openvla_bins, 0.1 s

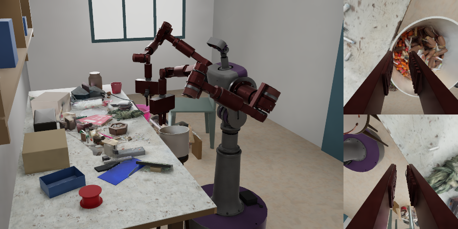R -148 -66 2135, -1 94 34, -97 -9 24, 13. L -55 48 1944, -1 94 35, 70 -24 67, 20. Camera 790, 0 -94 -34

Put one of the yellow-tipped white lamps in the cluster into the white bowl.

128 128 128 128 128 128 36 104 138 126 137 113 135 54
